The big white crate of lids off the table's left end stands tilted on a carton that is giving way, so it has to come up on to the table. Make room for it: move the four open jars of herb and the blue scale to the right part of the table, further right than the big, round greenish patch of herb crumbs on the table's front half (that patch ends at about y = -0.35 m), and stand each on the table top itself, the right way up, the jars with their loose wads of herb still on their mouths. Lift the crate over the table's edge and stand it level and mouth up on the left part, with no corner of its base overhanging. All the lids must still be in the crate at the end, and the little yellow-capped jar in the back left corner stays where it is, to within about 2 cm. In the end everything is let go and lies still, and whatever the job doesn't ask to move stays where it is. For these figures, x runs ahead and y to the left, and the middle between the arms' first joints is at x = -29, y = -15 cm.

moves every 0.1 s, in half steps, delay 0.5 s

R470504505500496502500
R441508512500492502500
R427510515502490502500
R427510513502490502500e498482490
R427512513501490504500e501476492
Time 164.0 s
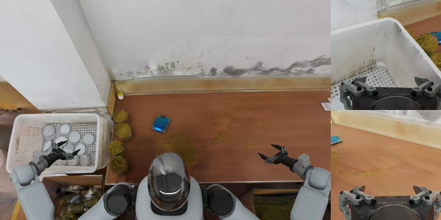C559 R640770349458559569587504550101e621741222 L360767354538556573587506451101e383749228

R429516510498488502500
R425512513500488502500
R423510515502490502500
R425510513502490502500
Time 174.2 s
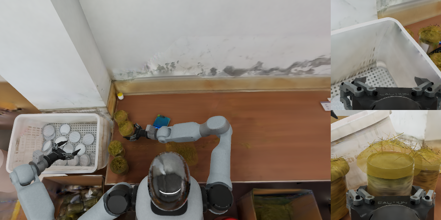C559 R427798389410536524527504596084e573727358 L360767354538556573587506451101e383749228

R568502484500508500490
R568500484500506500490
R571500486500508500490
R569500486500508500490
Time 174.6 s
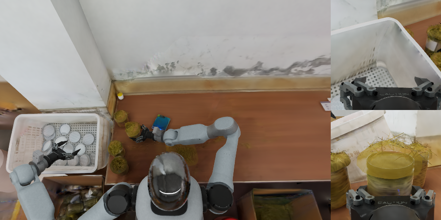C559 R441797388411536529533504594084e584725355 L360767354538556573587506451101e383749228

R566500484500506500490
R569500488500508500490
R569502490500508500490
R567502490500508500490
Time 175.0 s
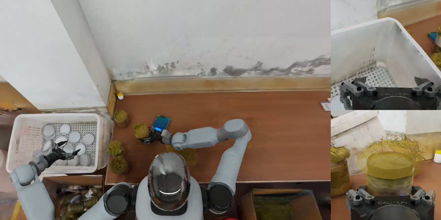C559 R456797386414536535539503592084e596723350 L360767354538556573587506451101e383749228

R570500496500508500490
R570500496498508500490
R569500500498508500490
R570500504500508500490
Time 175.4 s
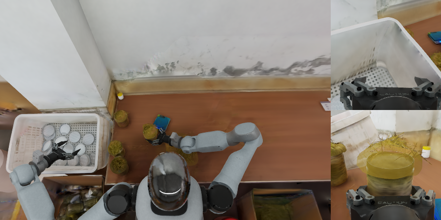C559 R470798384416536540544503590084e607721342 L360767354538556573587506451101e383749228

R568500506500508500490
R569500510500508500490
R569500514500508500490e541502444
R568500517500508500490e537504445
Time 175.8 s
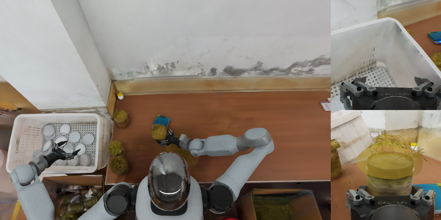C559 R484798384419536545550504586084e617719333 L360767354538556573587506451101e383749228

R567500521500508500490
R567500525502508500490
R568502529502510500490
R566502531500510500490
